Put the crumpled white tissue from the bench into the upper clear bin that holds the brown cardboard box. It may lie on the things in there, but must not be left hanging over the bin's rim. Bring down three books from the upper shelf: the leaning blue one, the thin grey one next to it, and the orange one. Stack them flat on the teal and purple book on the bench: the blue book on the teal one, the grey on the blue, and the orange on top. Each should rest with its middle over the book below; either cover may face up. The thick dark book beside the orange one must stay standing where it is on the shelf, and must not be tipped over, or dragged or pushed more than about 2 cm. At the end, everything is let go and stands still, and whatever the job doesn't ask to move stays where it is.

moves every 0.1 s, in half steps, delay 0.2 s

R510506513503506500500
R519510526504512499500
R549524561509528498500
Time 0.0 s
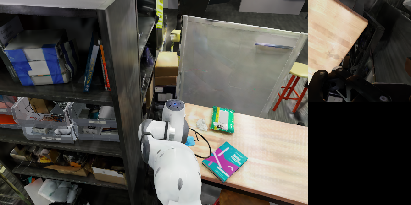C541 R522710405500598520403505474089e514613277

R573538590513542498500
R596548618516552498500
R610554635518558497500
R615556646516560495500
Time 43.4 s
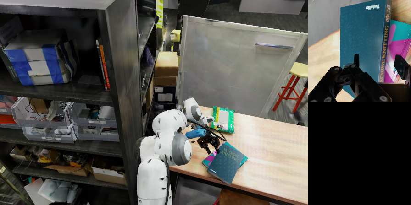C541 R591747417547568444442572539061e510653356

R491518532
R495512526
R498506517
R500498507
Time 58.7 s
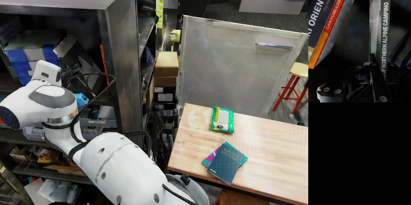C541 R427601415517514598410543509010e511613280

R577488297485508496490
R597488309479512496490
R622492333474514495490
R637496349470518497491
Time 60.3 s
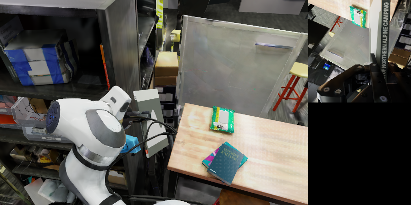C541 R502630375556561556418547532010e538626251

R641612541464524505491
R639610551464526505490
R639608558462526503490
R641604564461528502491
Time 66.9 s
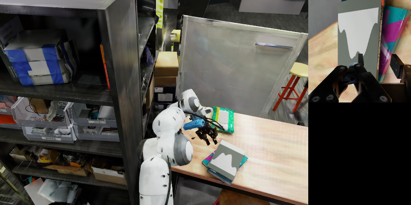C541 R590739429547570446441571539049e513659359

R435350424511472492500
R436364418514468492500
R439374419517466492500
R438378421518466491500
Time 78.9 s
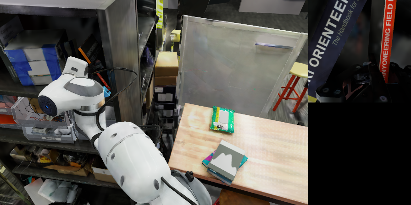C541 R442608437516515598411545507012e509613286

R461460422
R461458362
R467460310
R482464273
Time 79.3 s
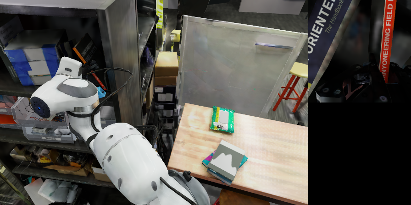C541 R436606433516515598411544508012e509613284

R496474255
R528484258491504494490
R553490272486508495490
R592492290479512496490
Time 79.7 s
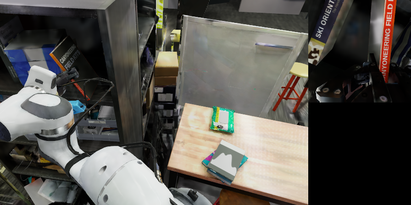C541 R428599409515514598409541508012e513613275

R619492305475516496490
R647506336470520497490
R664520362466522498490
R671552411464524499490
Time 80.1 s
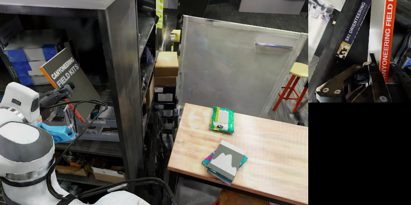C541 R438595374523523594410541512012e524618259

R673578450462524499490
R675610496460526500490
R679630528458528501490
R680642542458530501490
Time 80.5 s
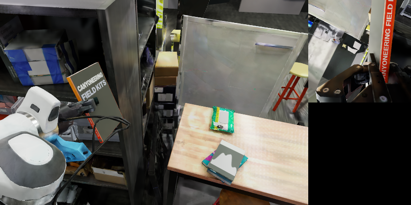C541 R462600361537538585411542519012e532624251

R681646544458530501490
R677644539457530503490
R674642534458530504490
R671640531458528504490
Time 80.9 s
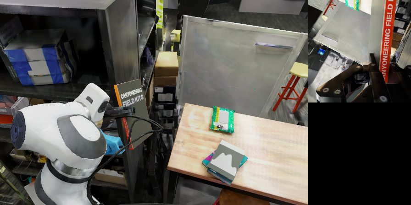C541 R488618371551554567415545528012e535626250

R667640532458528507490
R660638537458528507490
R654636544458528507490
R650634552458528507490
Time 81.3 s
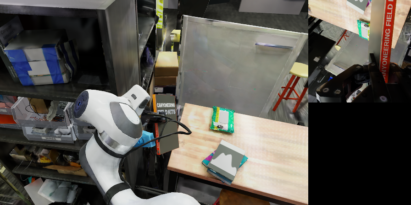C541 R512636378560565547420549535012e535625249

R649632558456528505490
R650628562456530505490
R652622566458530504490
R652614568457530503490
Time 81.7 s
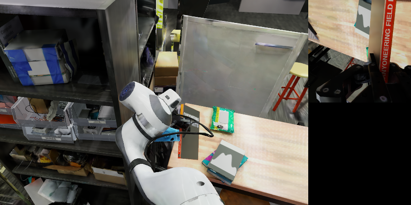C541 R541660386563575520425552540012e530620258

R651610571457530503490
R641606571458530504490
R633602570460530507490
R622594569463528508490
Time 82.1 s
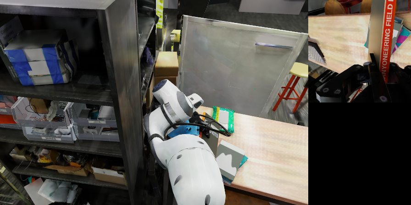C541 R566679393563577494431559542012e522615278

R616588568465528506490
R611584567466526508490
R609584565468524507490
R609588568468522507490
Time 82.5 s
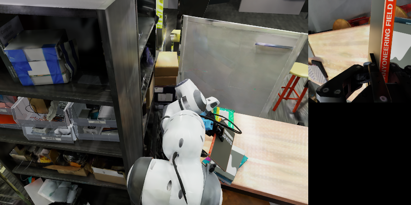C541 R586694401558576471437565543012e515616307

R608594567470522507490
R591614564475518506490
R573630563480514507490
R541628554486506508490
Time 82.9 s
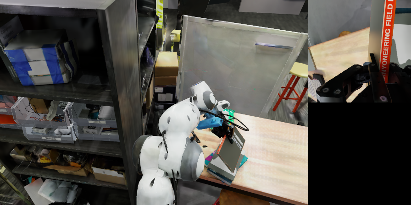C541 R604709408553571454442570542012e514630335

R520616543492502509490
R502578529494500509490
R494544519499500508490
R490516513502500509490
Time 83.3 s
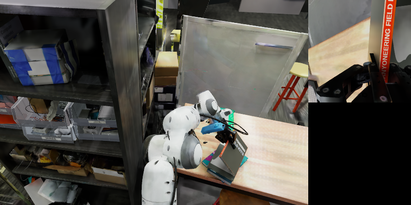C541 R613730415551567447444573539012e518648352

R489502508503500510490
R489502506503502510490
R490504503503502510490
R488506504503502510516
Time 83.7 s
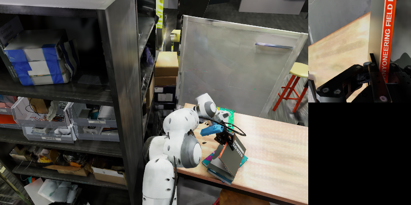C541 R613734416552566446444574537012e519652355

R486510505503502510516
R472520513503502510523
R461528522503502510513
R452536526502502509515
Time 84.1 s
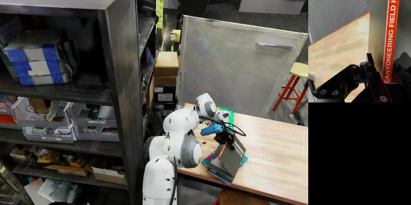C541 R613735417551567446444574538025e519652355

R449538529500502507508
R448536527502504506514
R445534527501504504507
R439522529499504506508
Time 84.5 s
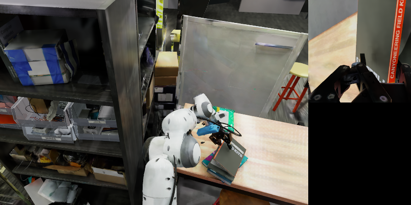C541 R609738420551568447442572537043e518654356

R434512532499506506500
R431496532499506506500
R431484532499506506500
R444440502500504507525
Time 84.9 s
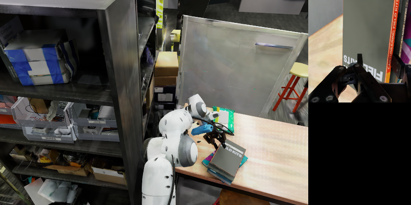C541 R601743425551568448442572537052e516658358

R456402475500504507525
R467390457500504507535
R473386448502504509522
R477420450498502511511
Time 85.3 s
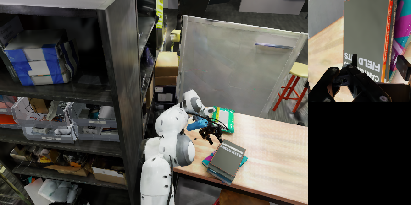C541 R596735428552567447444573538072e514657358

R478456454496500511500
R480484463494498509500
R482498469493496508500
R482500473493496508500
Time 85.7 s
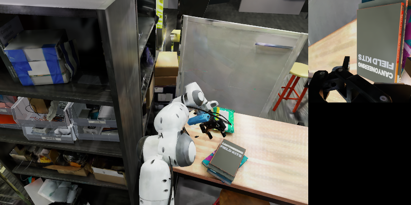C541 R595723425550569448444572542089e513650354

R483496478495496506500
R487492480496498505500
R490492483
R495494486
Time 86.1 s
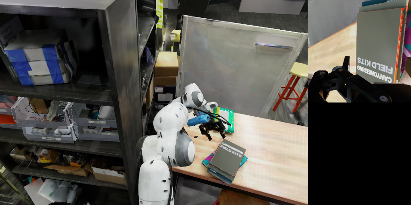C541 R593724424550569447443572539089e512649353

R498498494
hold
R502504503
R502504506
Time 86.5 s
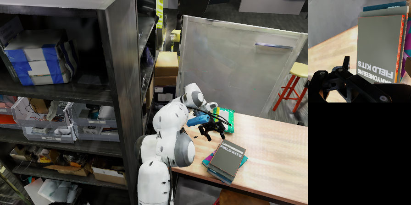C541 R592723421548569446441571539089e512646352

R502504506
R503504508
R503504508
R502502506
R502502506
R504502505
R504502505
R502502503
R502502503
R502502503
R502502503
R502500503
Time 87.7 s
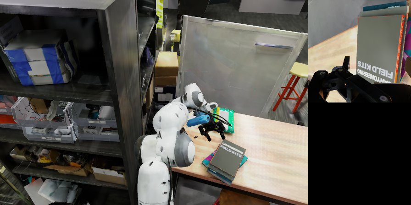C541 R592723421548569447441571539089e512646352

R502498503
R502498503
hold
hold
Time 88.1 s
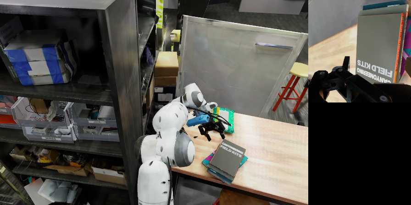C541 R592723422549569447441571539089e512647352

done
